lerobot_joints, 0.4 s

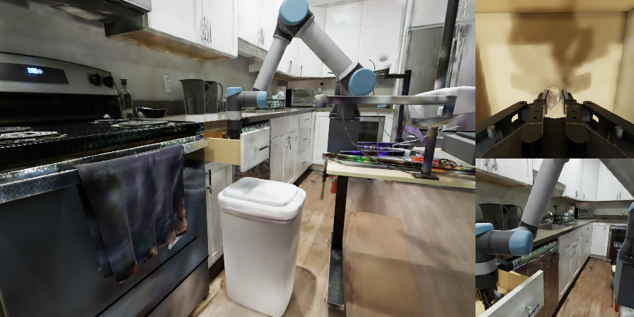R joints -163 -44 110 -156 -90 114, 499 292 -147, 0 0 -100, -99 12 0, 21. Camera 40 1386 87, 37 -90 -23, -93 -37 -1
{"j1.pos": -163.0, "j2.pos": -43.7, "j3.pos": 110.3, "j4.pos": -156.5, "j5.pos": -90.2, "j6.pos": 114.1, "grip.pos": 24}

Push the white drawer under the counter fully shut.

{"j1.pos": -162.9, "j2.pos": -56.6, "j3.pos": 111.2, "j4.pos": -144.4, "j5.pos": -90.2, "j6.pos": 114.1, "grip.pos": 52}
